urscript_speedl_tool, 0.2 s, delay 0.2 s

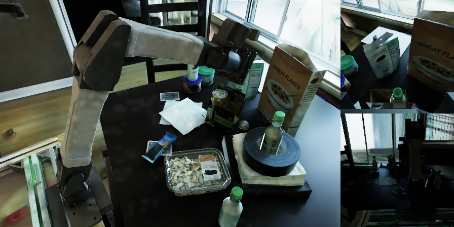R 204 405 627, 55 50 67, 76 2 -65, 46. Camera 634, -2 66 75, 100 2 0

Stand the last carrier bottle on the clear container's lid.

speedl(in_tool([-0.003, 0.000, 0.003, 0.00, 0.00, 0.00]), a=5)
rq_move(95)
